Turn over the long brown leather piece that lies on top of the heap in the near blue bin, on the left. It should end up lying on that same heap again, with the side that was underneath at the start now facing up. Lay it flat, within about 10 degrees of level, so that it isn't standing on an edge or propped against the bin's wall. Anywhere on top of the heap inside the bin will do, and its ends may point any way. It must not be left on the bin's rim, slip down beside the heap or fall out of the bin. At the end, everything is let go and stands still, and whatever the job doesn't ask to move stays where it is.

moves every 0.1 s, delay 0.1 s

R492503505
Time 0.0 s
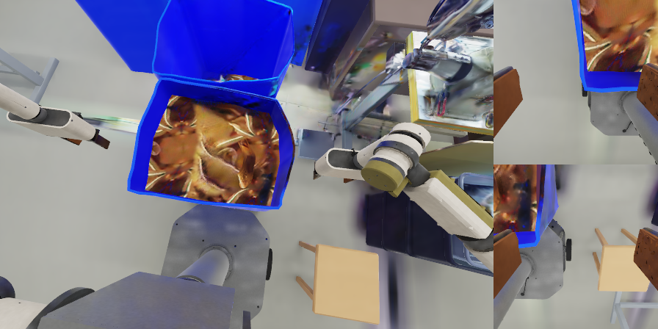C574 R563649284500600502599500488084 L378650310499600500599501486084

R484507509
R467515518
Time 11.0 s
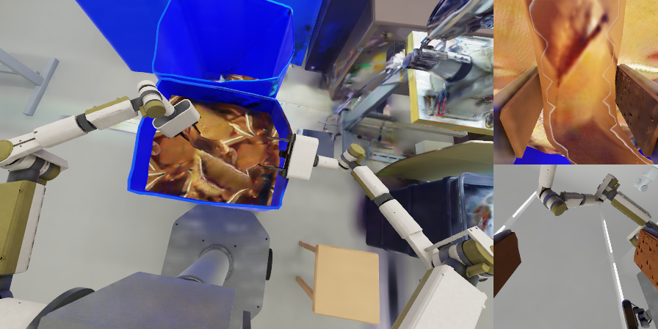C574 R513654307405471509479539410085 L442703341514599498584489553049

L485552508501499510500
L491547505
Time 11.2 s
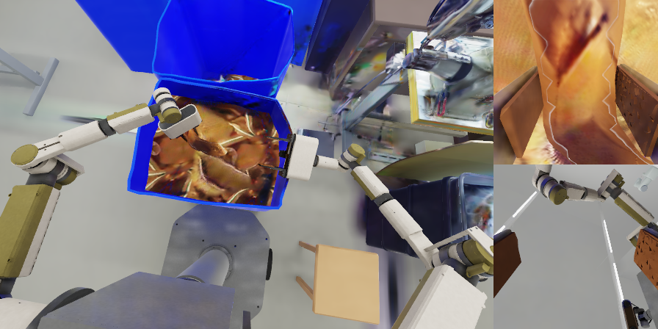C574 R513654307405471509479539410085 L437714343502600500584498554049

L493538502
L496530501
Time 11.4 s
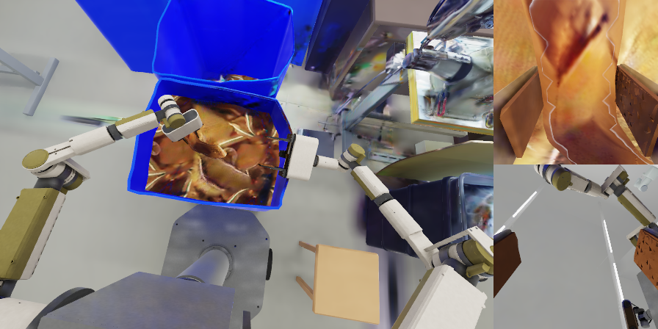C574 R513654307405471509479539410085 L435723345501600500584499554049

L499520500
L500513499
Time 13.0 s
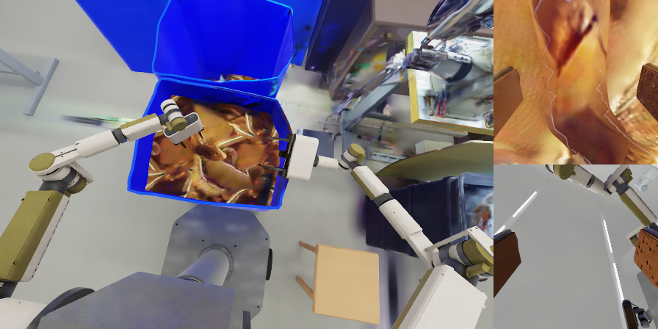C574 R513654307405471509479539410085 L435726344501600499584499554084

L500442503
L500439502
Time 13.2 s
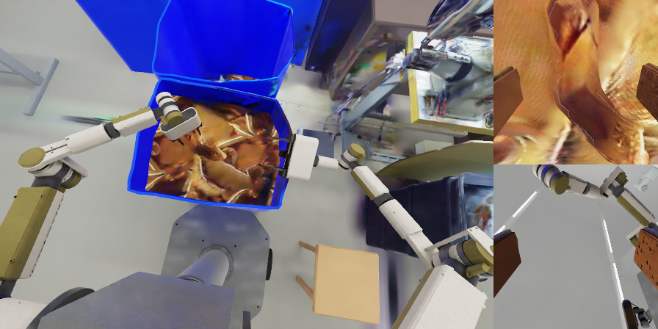C574 R513654307405471509479539410085 L435715344501600499584500554084

L500455502
L500472502
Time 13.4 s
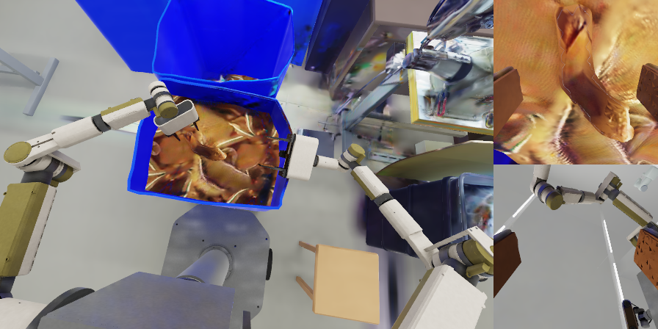C574 R513654307405471509479539410085 L435704345501600500584499554084

L500488501
L500496501
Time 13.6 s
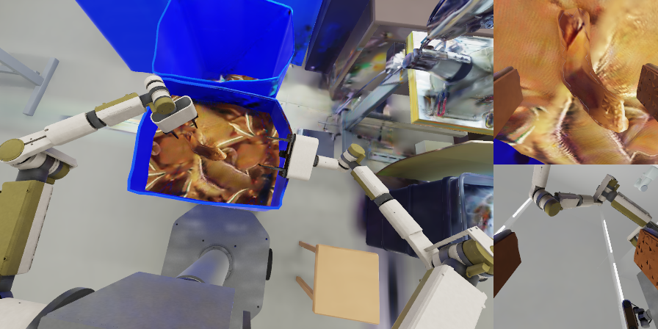C574 R513654307405471509479539410085 L435699345501600500584499554084

hold
hold
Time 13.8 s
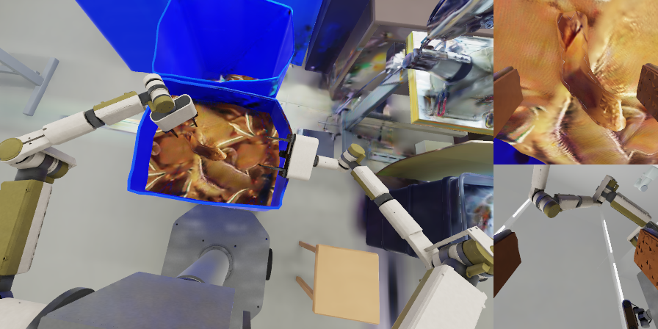C574 R513654307405471509479539410085 L435698345501600500584499554084

hold
hold
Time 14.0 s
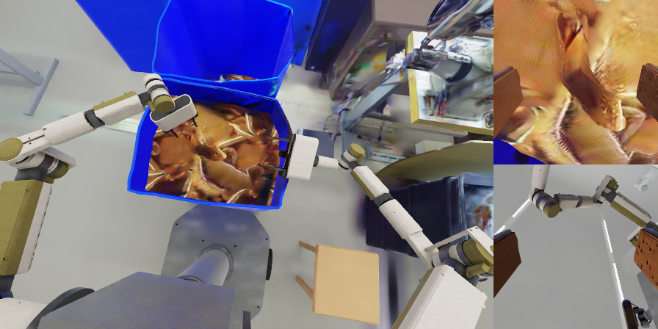C574 R513654307405471509479539410085 L435698345501600500584499554084

hold
hold
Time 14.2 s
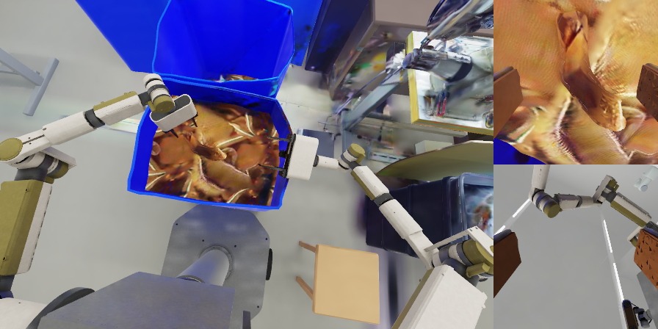C574 R513654307405471509479539410085 L435698345501600500584499554084

hold
hold
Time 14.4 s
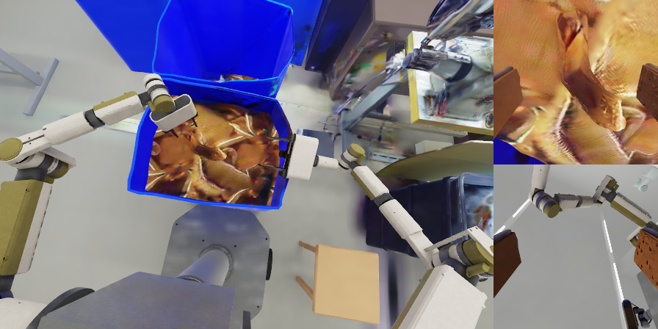C574 R513654307405471509479539410085 L435698345501600500584499554084

hold
hold
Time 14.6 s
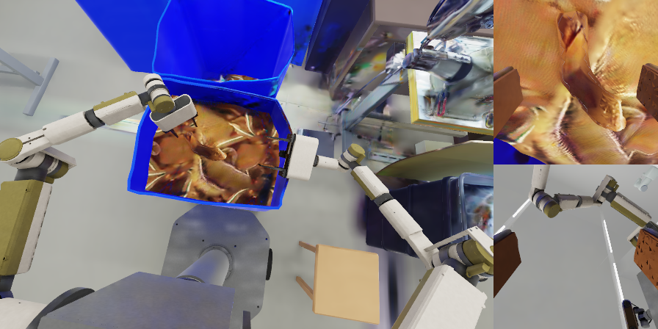C574 R513654307405471509479539410085 L435698345501600500584499554084

hold
hold
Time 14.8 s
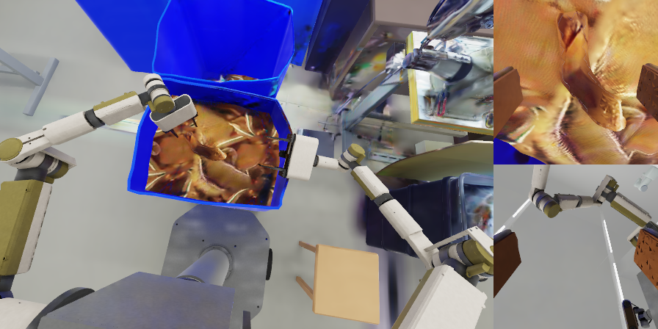C574 R513654307405471509479539410085 L435698345501600500584499554084

done
